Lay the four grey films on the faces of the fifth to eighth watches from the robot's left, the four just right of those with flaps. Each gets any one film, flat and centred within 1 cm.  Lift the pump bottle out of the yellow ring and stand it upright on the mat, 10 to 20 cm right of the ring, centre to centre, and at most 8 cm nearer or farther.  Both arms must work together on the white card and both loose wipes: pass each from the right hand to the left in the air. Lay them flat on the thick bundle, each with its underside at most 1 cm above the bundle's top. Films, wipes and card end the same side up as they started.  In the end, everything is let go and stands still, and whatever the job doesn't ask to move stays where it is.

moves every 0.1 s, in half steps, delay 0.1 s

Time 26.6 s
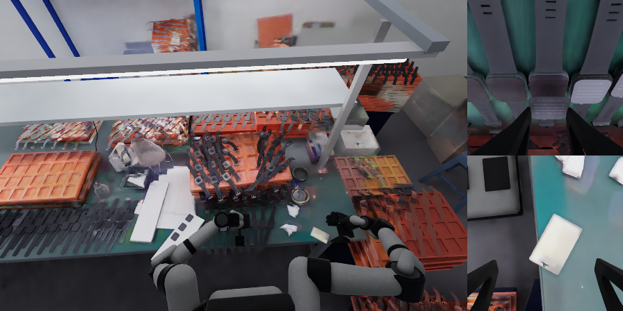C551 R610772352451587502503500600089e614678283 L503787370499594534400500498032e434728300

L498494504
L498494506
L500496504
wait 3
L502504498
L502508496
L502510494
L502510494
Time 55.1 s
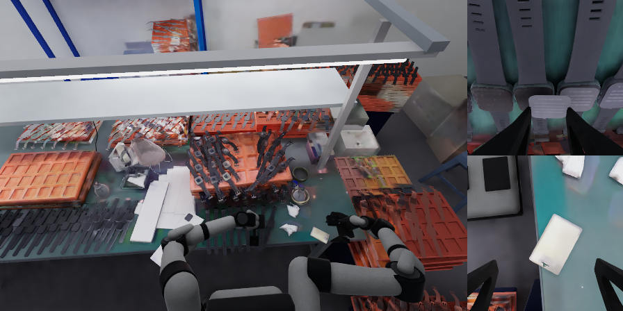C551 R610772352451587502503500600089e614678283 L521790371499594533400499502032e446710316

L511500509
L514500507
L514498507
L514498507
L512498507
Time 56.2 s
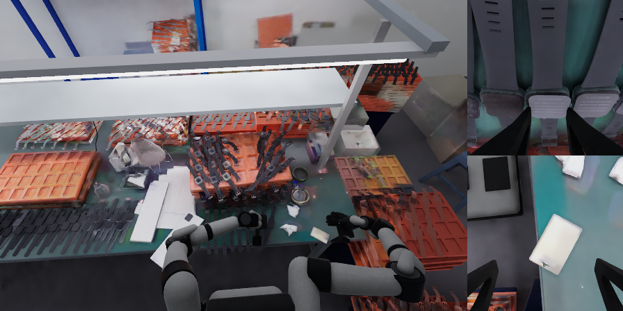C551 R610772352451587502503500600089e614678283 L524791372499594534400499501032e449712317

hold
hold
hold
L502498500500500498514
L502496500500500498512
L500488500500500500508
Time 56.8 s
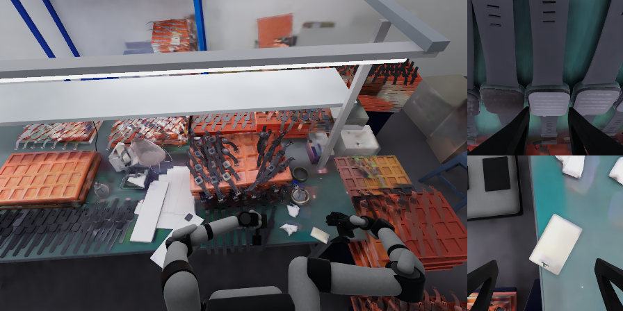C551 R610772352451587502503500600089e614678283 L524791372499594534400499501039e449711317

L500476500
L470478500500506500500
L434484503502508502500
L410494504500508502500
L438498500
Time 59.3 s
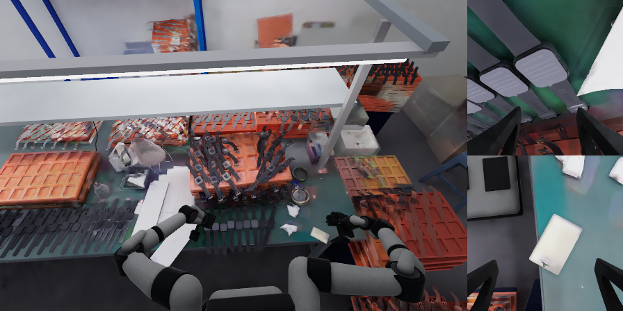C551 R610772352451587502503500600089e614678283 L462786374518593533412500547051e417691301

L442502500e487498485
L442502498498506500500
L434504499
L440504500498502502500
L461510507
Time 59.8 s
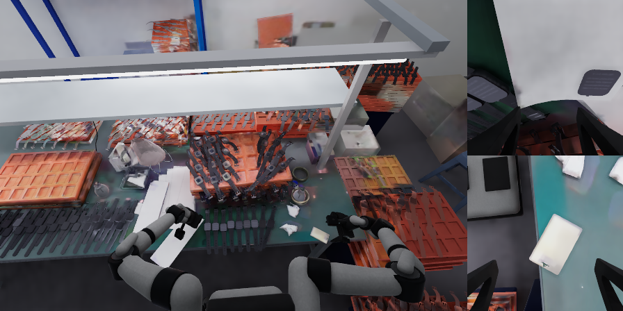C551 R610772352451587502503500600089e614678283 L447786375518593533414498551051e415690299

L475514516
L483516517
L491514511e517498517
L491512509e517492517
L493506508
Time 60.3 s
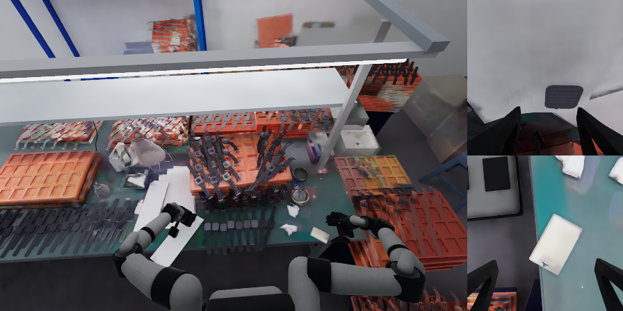C551 R610772352451587502503500600089e614678283 L439790378517593532414498552051e417691301

L497498512
L495500508
L493502508
L493502510e515488513
L495504508e517486515
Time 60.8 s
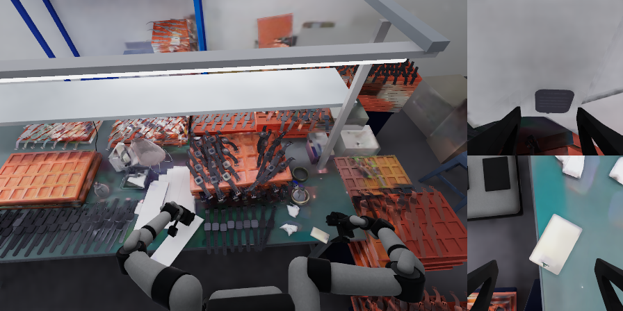C551 R610772352451587502503500600089e614678283 L438791380517593532414498551051e419691303

L500498506
L502492506
L502494502
hold
hold
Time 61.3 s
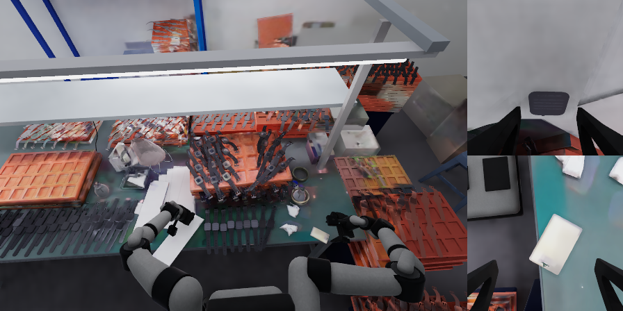C551 R610772352451587502503500600089e614678283 L437792381517593532415498552051e421691305

L500500500500500498492
L500508500500500500492
L500514500500498500495
L502512500
L500512496e512496507
L496508496e511492509
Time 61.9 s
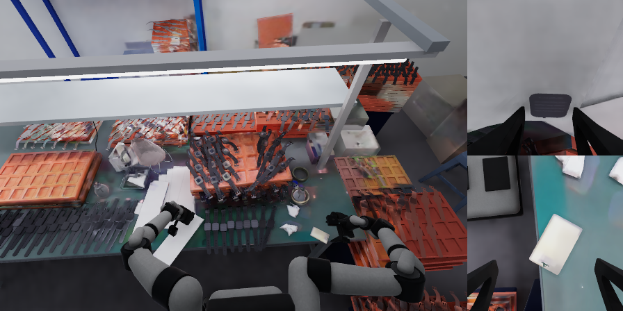C551 R610772352451587502503500600089e614678283 L438793382518593533414499551044e422691305

L496506498500500502482
L496504498500500502482
L496506494498500502491
L498506494498500502494
L498506494498500502494
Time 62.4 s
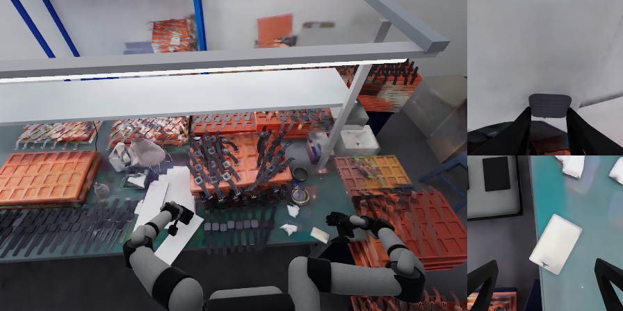C551 R610772352451587502503500600089e614678283 L438793382518593533414498551032e423690306

L498504496500500500494
L498504496500500500504
L498504496
L498504496
L498502496
L500500500
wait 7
L498494500
L498490500
L500480500
L500470500
L513460483502498500500
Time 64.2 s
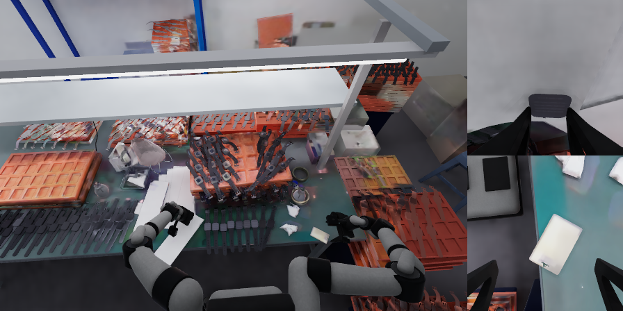C551 R610772352451587502503500600089e614678283 L438792381518593532414499552032e422689305

L524454466
L518466473502498500500
L527482492502492500500
L548490499504488502500
L558492496
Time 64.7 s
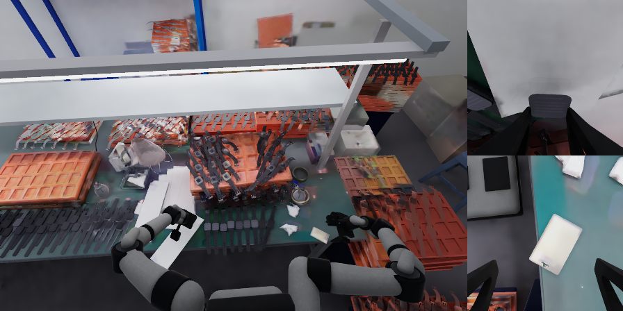C551 R610772352451587502503500600089e614678283 L444787374516593533412498547032e419683301

L564490500502496498500
L564490506502492500500
L562488508502494500500
L570488509502496498500
L571486511502492498500
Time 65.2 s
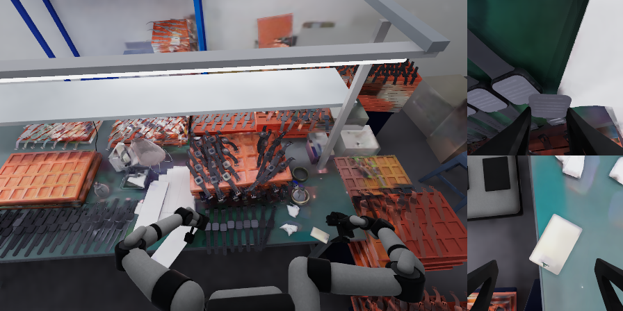C551 R610772352451587502503500600089e614678283 L458788372513594533409498542032e420684303

L565486511502494498500
L570488509502494498500
L572492507502492498500
L566490507502494498500
L572488507502494496500
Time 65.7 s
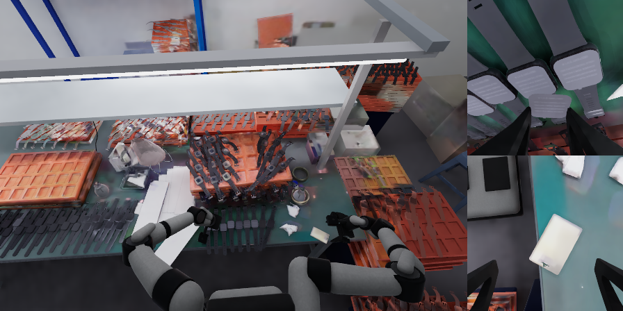C551 R610772352451587502503500600089e614678283 L473788372510594533406498535032e424686307

L574488509502490498500e517528515
L568490509502494498500e515528513
L572494501500496496500
L570494501500492498500
L560490508502492498500
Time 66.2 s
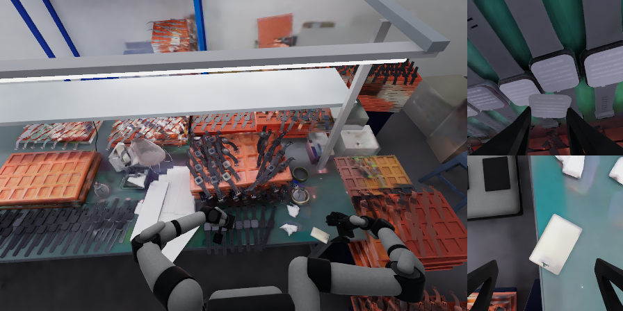C551 R610772352451587502503500600089e614678283 L488788372508594533404498529032e429692311

L571486511502492496500
L574488509502490498500
L566490507502492498500
L568490507502492496500
L569490511502488498500
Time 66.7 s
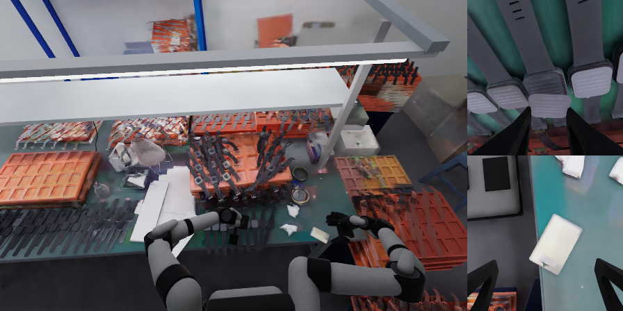C551 R610772352451587502503500600089e614678283 L505787371507594533403499524032e436697315

L557492510502490498500
L570490507500492496500e535532510
L569492511500490498500e541534511
L560496504500492498500
L560496502
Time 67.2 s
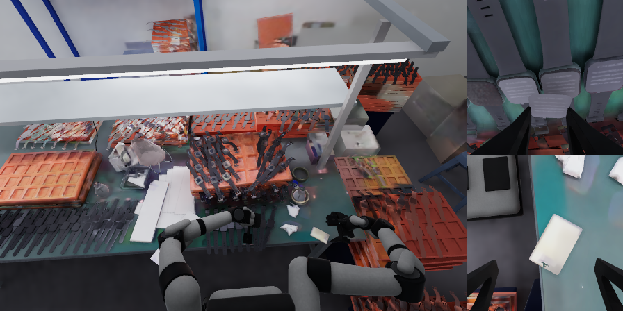C551 R610772352451587502503500600089e614678283 L519787372504594533401498516032e445704318

L547498509
L541500511
L537496511
L529494512
L517492511
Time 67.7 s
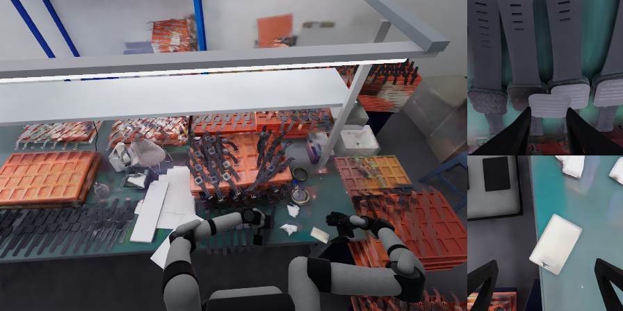C551 R610772352451587502503500600089e614678283 L530789371504595532401499516032e453707320

L513496511
L511500513
L511500513
L511496511
L511496511
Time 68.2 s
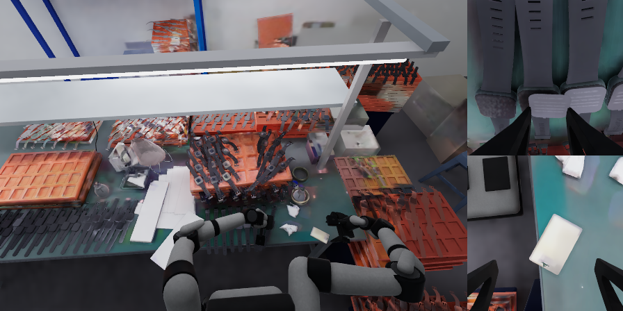C551 R610772352451587502503500600089e614678283 L532791371504595532401499515032e456709320

L511498511
L511498511
L509494511
L505492510
L503492510
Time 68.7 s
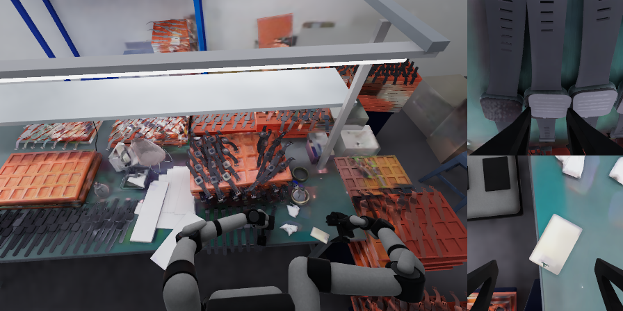C551 R610772352451587502503500600089e614678283 L534792371503595532401498515032e458709320

L503492510
L501492508
L502496504
L502496504
L500498502
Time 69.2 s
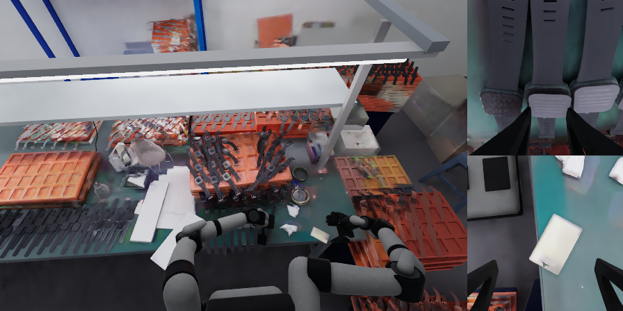C551 R610772352451587502503500600089e614678283 L534791373504594533401499514032e458709320

hold
L500498500500500500514
L500498502500500500512
L500488500500500500508
L500476500
L492472495500500498500
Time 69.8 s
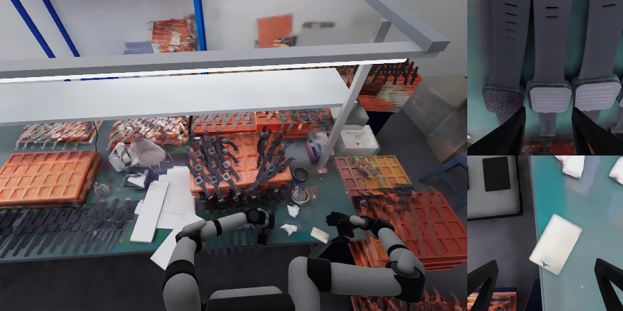C551 R610772352451587502503500600089e614678283 L535790373505594533401500515042e457709320

L476478492500496500500
L467488488498494502500
L469488488498496502500
L473486486498496500500
L475488486
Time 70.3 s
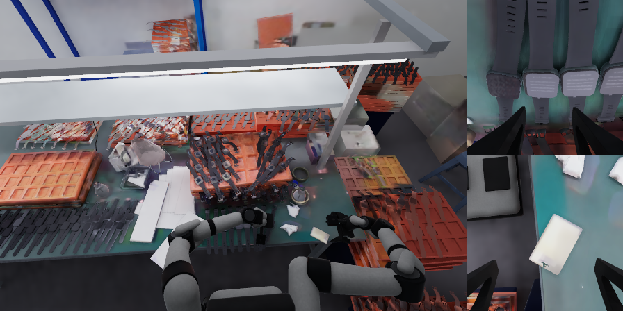C551 R610772352451587502503500600089e614678283 L532784370507594533401503512042e451707319

L473490486490490495500
L471488484485482491500
L473488488487480491500
L475490486487482491508
L477492480485482489508
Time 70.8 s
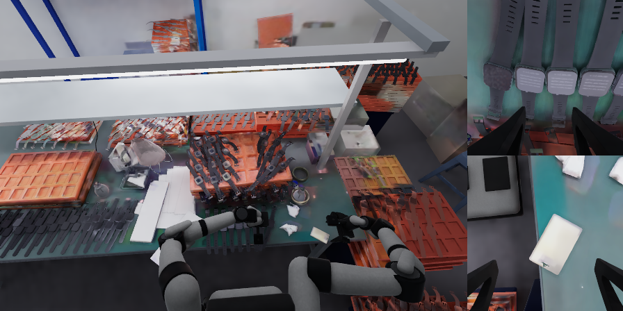C551 R610772352451587502503500600089e614678283 L527780367511596526401511500044e444705317

L475492484487482491505
L475492484487480491506
L475490480485480489506
L477492482485482491500
L475494484485482491506
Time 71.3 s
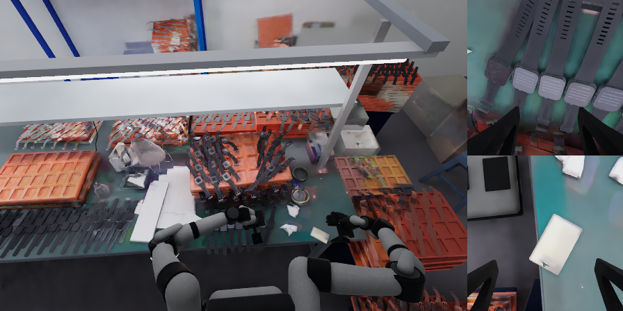C551 R610772352451587502503500600089e614678283 L523776364518597517404521482054e436706313

L475490482485480489506
L477490482485482489500e469512478
L477492482485482489506e470512476
L477494478483482489506
L477494478485484491500
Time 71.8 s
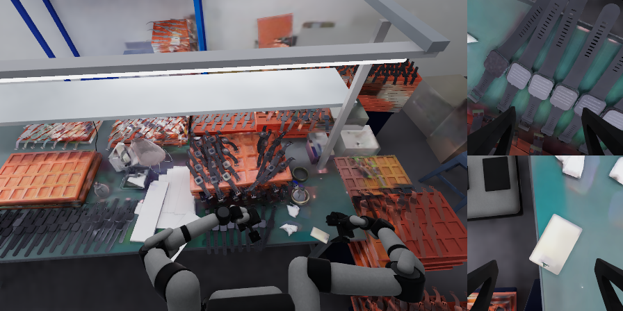C551 R610772352451587502503500600089e614678283 L518773360527596509411528464062e429707309

L477490484487482489506
L479488483485480487506
L481492485485482489500
L479492485485482489506
L481488481485480487505
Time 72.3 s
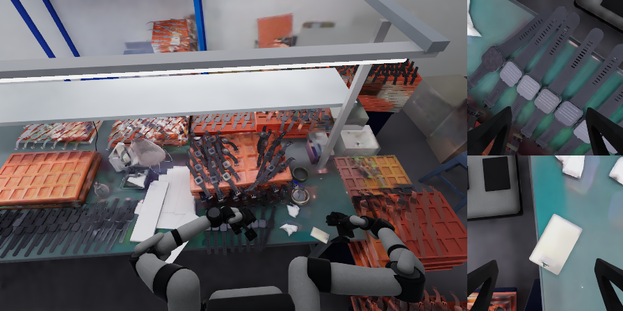C551 R610772352451587502503500600089e614678283 L513769357535594502421531447069e423706304

L479490483487482489500
L479492483487482489506
L479488483485482487506
L481490483485484487500
R502510500502504504500 L479492483487482489506
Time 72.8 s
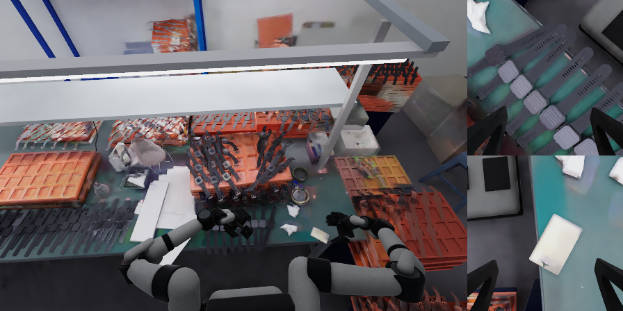C551 R610772352451587502503500600089e614678283 L509765354546589498435532431077e417705298

R502520500503510508500 L479492481485480487506
R502524500503512508500 L479492483485482487500
R500524500503514510500 L473500486485482489507
R500522502503516510500 L473502486485480487506
R502520500501514508500 L475504488487482489500
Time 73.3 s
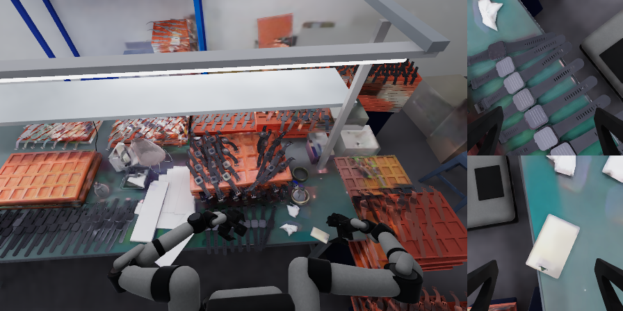C551 R611776353446584508511498599089e614682283 L504763351557582496451529418086e411703292

R500520500503514510500 L472504492485482489500
R504518502505516510500 L474500496485482487500
R502520498503516510500 L474502498487484489500
R500520498503516510500 L474504496485482489500
R502518500503516510500 L474502498485480485500
